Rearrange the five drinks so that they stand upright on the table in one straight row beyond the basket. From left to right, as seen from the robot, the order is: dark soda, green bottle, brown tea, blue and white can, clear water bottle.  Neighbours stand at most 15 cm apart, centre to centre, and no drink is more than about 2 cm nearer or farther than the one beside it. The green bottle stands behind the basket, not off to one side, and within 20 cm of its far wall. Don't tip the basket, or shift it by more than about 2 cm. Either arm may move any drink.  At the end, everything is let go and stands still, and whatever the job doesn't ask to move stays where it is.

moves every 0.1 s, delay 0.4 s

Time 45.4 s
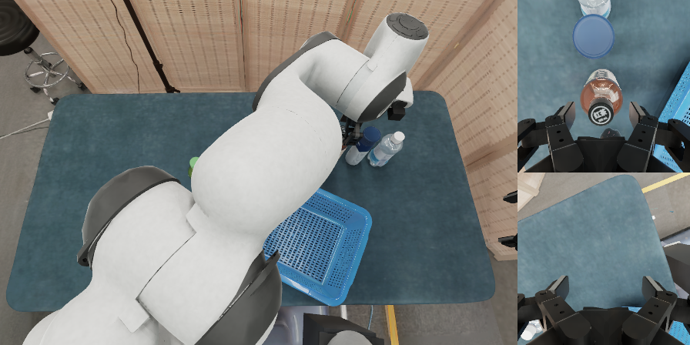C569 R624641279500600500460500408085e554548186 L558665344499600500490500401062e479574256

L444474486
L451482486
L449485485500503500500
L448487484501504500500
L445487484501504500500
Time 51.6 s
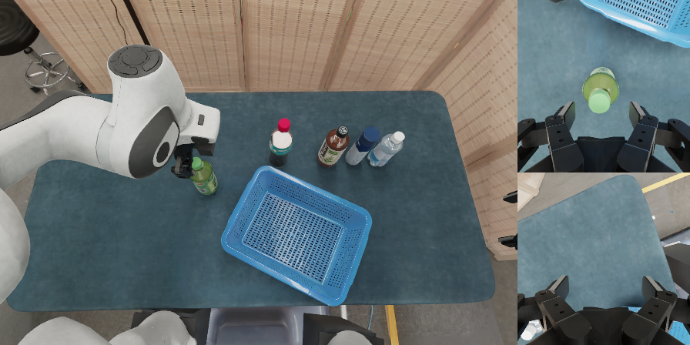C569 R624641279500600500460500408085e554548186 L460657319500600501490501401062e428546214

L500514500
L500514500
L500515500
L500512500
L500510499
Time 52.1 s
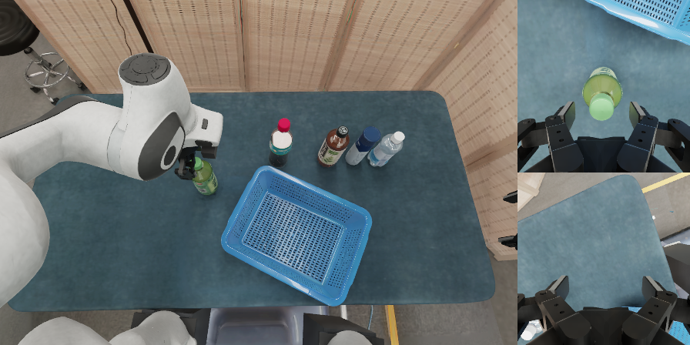C569 R624641279500600500460500408085e554548186 L460662320499600501490500401062e430546217

L500507499
L500505499
L501504499
L500504499
L501504499
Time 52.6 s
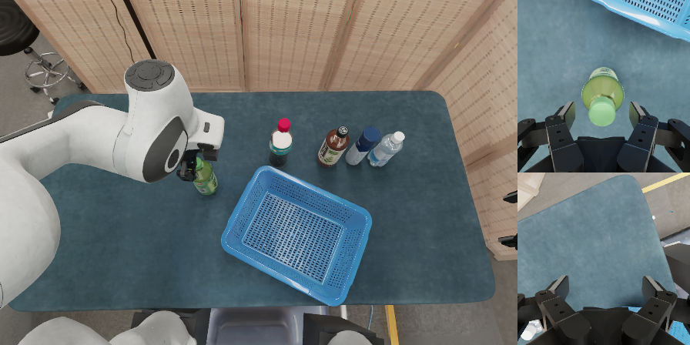C569 R624641279500600500460500408085e554548186 L460665320499600501490500401062e431546219

L501503499
L503502499
L503501499
L503500500
L503500500
hold
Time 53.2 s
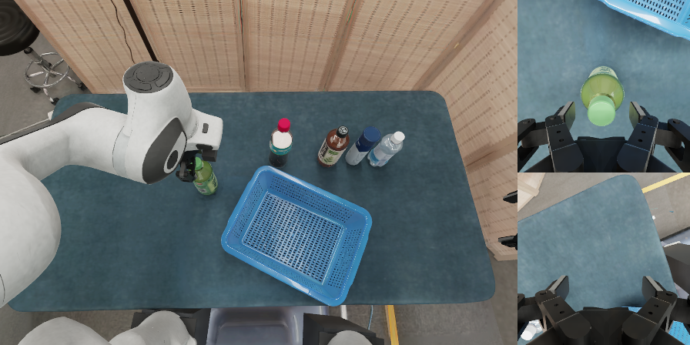C569 R624641279500600500460500408085e554548186 L459666320499600500490500400062e431546220

hold
hold
hold
hold
L499499501500500501460
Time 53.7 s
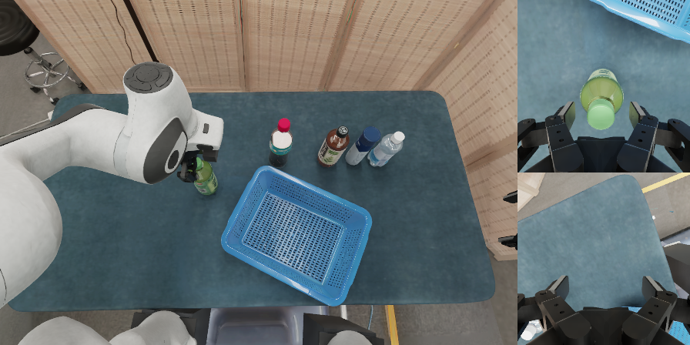C569 R624641279500600500460500408085e554548186 L460666320500600500490500400062e431546220

L500499500500500501460
L500499500500500501460
L500499500500500501460
L500499500500500501471
L499500500500500501472
L499500500500500501472
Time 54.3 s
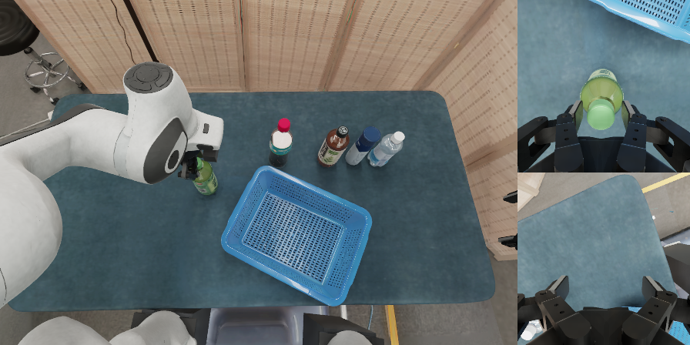C569 R624641279500600500460500408085e554548186 L460666320500600500490500400037e431546220

L499500500500500501472
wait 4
L499490500
L499480500
L502471501
L505463502
L517446503
L527431502
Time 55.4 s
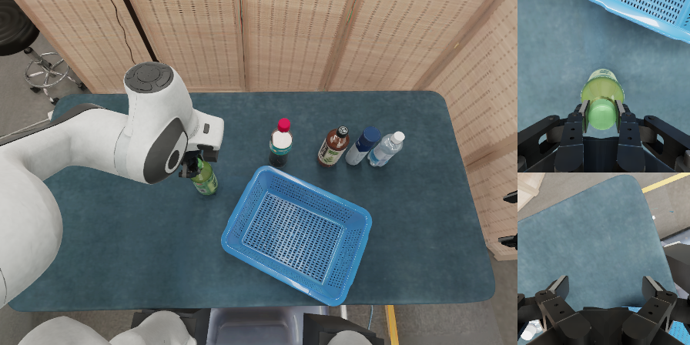C569 R624641279500600500460500408085e554548186 L460666320500600500490500401028e431546220

L539422500502499498490
L531437499503499498490
L534439498502499498490
L540443496501498497490
L549440496501498497490
